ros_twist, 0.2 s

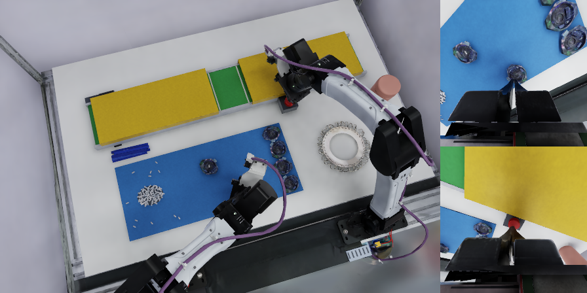R 428 -182 72, 32 13 -94, 38 -92 0, 0. L 177 44 43, 51 -28 -81, -52 -86 -3, 2. Camera 44 151 1052, 28 -8 -96, -27 -96 0

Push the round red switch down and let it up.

right_twist: {linear: {x: 0.000, y: -0.002, z: -0.003}, angular: {x: 0.00, y: 0.00, z: 0.00}}
right_gripper: {position: 0.000}
left_twist: {linear: {x: 0.000, y: 0.000, z: 0.000}, angular: {x: -0.01, y: -0.01, z: 0.01}}
left_gripper: {position: 0.000}
